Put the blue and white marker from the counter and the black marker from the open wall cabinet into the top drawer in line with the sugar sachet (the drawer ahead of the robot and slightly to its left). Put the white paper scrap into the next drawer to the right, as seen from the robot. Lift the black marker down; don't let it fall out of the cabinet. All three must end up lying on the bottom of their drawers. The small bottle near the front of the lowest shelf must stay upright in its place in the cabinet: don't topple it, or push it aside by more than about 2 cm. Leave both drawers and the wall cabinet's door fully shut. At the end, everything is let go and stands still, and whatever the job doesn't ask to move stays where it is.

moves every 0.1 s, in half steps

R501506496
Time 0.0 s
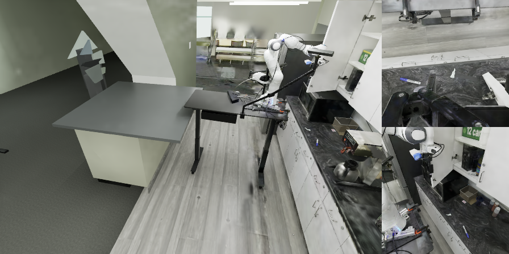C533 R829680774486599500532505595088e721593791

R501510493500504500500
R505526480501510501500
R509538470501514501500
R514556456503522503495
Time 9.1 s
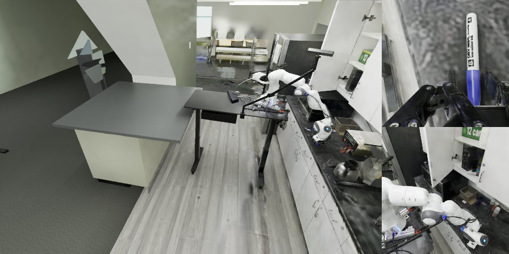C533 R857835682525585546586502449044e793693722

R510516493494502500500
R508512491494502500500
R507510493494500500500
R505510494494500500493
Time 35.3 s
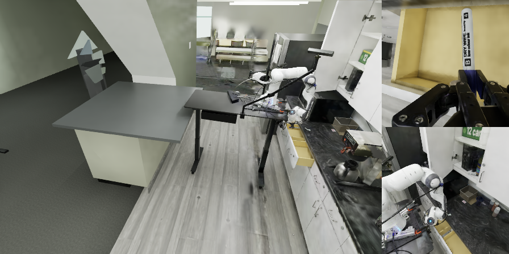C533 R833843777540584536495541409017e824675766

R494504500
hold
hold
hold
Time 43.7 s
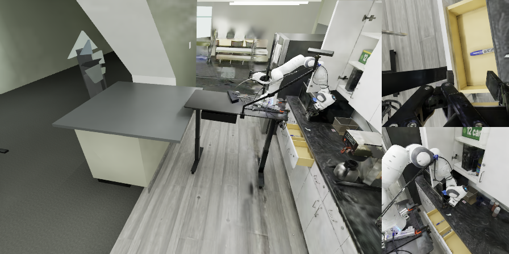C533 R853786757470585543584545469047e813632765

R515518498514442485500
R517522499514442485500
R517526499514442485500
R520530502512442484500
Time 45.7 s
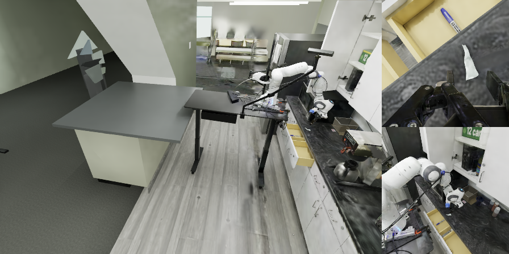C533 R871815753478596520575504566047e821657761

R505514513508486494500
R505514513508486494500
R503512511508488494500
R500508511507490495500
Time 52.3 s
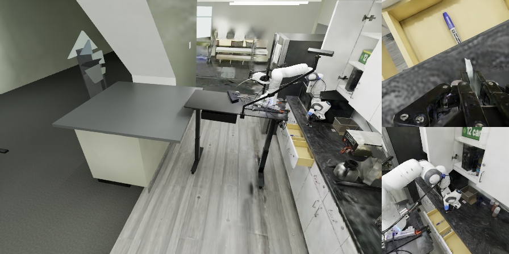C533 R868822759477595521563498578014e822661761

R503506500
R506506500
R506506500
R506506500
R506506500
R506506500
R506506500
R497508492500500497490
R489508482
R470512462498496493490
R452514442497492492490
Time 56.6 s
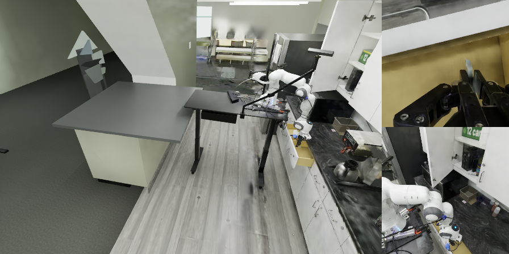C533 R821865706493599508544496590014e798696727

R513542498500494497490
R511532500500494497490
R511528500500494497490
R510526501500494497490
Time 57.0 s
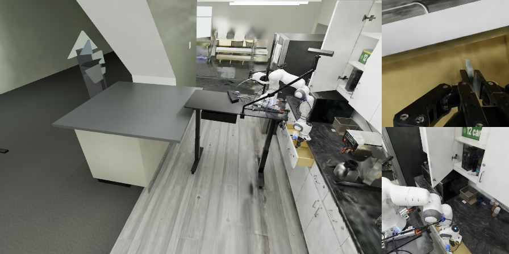C533 R821869706494599508544496590014e797700728

R510526501500494497490
R509522502500494497490
R509520502500494497490
R507518504501494499490
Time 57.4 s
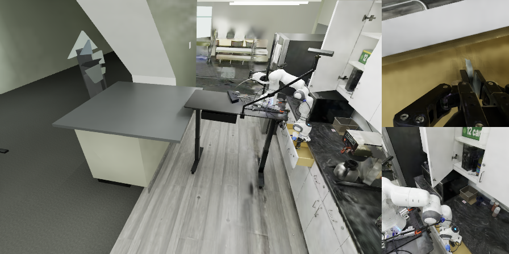C533 R821871705494600508544496590014e796703729

R507514504501494499490
R510510504501494499490
R510506504500494497490
R509506505500494497490
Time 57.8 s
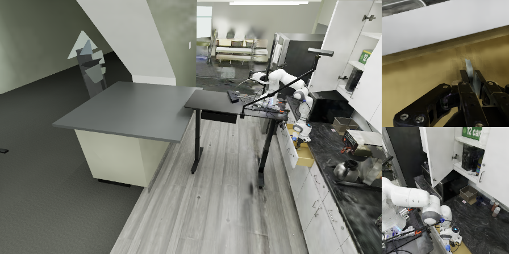C533 R821872705494599508544496590014e796704729

R507504507500494497490
R506504505500494497490
R507504504
R504504501
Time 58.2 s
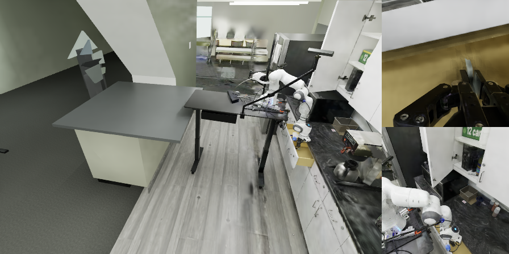C533 R822872706494599508542495591014e796704729

R503502500
hold
hold
hold
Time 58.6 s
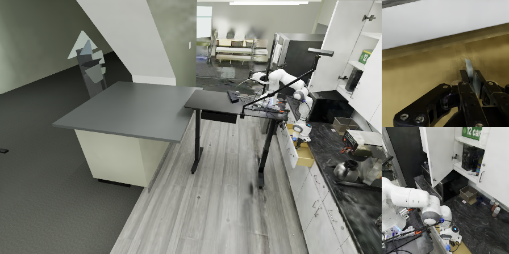C533 R822873706494600508541495591014e796705729

R501498499500500500524
R501498499500500500525
R499498499500500500523
R499496499500500500514
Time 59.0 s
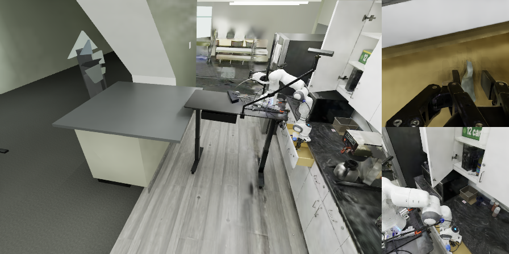C533 R822873706494600508541495591036e796705729

R499490499
R499484499
R496456502
R494428503
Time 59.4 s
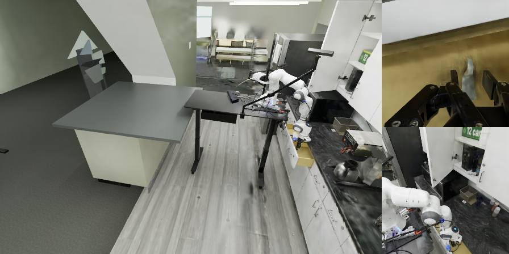C533 R823872705495600506541496591038e796703729

R490386507
R486352509504502501500
R498328514506506503500
R494360519507506504500
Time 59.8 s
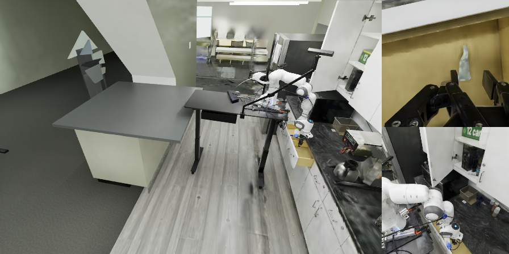C533 R825860704497600505541496591038e799692726

R502356527510508504500
R521356536511514502500
R541348541513518504500
R558340543513522504500
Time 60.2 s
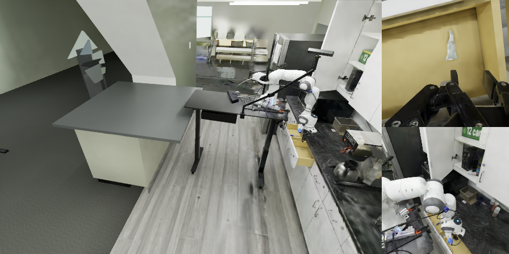C533 R833840705500600508544493589038e800672724

R565334541513524504500
R567334543513526504500
R563336544513526504500
R561340546512526505500
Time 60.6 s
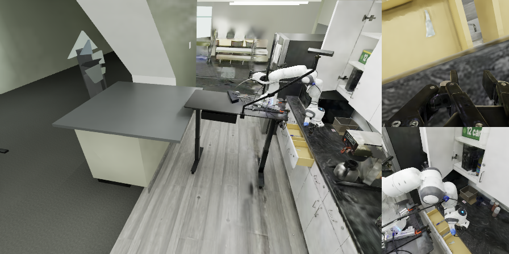C533 R847819708504599513552487584038e800655727

R560342547512526505500
R560344547510526507500
R561344546510526507500
R561344546509528505500
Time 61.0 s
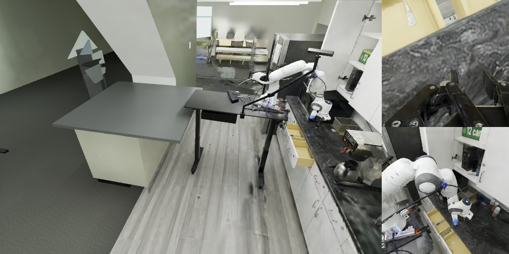C533 R861798711507599515560484578038e800640732

R561344546509528505500
R560346547509528502500
R560348547509528502500
R559348549509526502500
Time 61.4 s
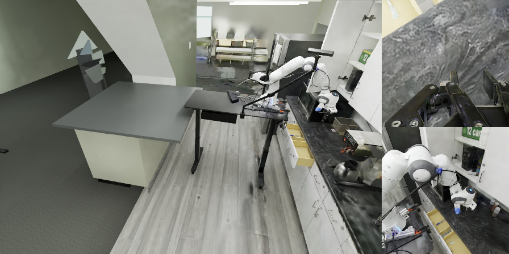C533 R873780714510598516567481572038e798629739

R559350549507526504500
R563350547507528501500
R567350545507528501500
R568350544506528500500
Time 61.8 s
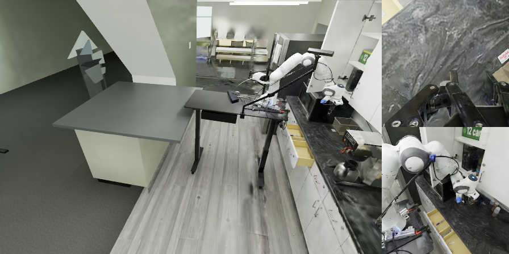C533 R887757718514598515574479563038e795619748

R568352544506528500500
R567354543506528500500
R567354543506528500500
R565356541506528500500
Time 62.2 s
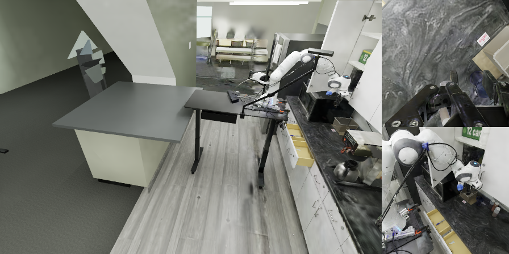C533 R898738722519597513580477556038e793613754

R567356543504528498500
R567356543504526498500
R565356541503526500500
R564358540501526499500
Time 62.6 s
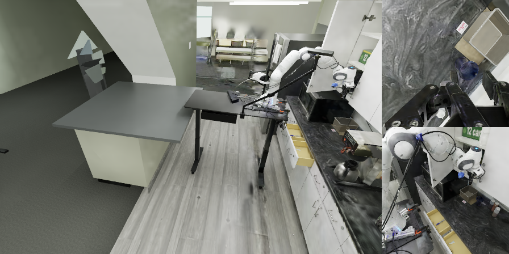C533 R911717726525596511584473547038e792610759

R564358537500526500500
R555372535500524500500
R549384532500524500500
R534414526499518501500
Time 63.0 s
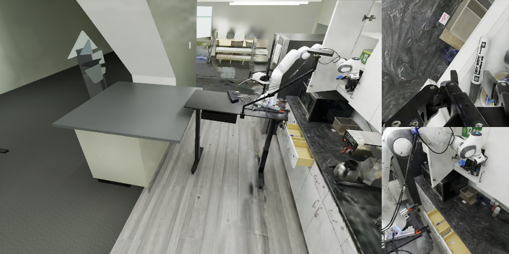C533 R923695730530595507588469537038e792608763

R519440520500514503500
R505468515500510506500
R495486512502508507500
R491494510502506507500
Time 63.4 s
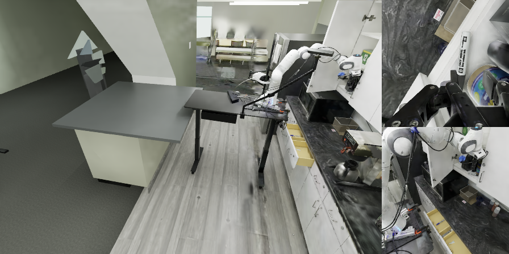C533 R926690731532595505588469535038e792608765

R489498512503506508500
R491498513503506508500
R492498514503506506500
R496498513502504504500
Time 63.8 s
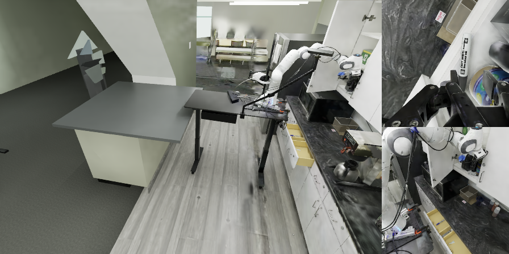C533 R925689732530595505590470533038e792608765

R496498510
R496498504
hold
R497498497
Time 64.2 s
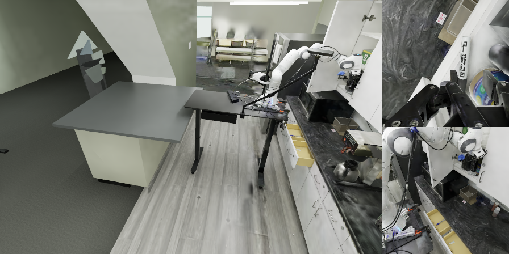C533 R925689733529596505590471532038e793608766

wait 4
R500506503
R503514503
R512534505501500501500
R519554509
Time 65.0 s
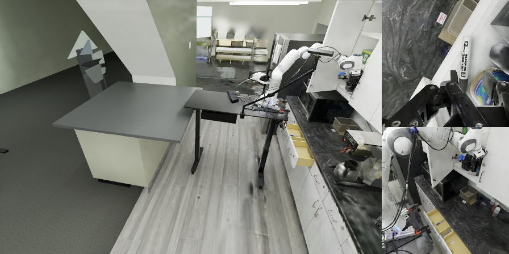C533 R925691733528596505590472532038e793609765

R526574510501502501500
R534582510
R538574506500504497500
R537562501
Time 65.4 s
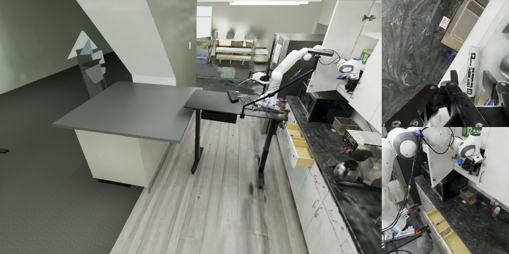C533 R926701735526596506591473531038e797612765

R532544497498504496500
R530530495498504496500
R525518493498502496500
R525514493498502493500
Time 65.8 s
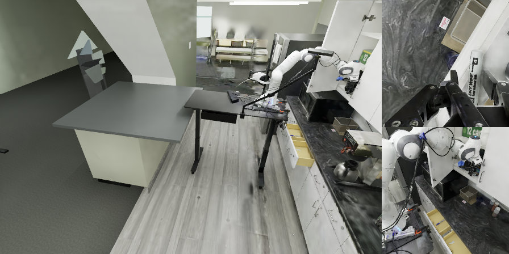C533 R928705735526596506592474531038e799615764

R522510493498502493500
R520510494
R518510495
R517510496
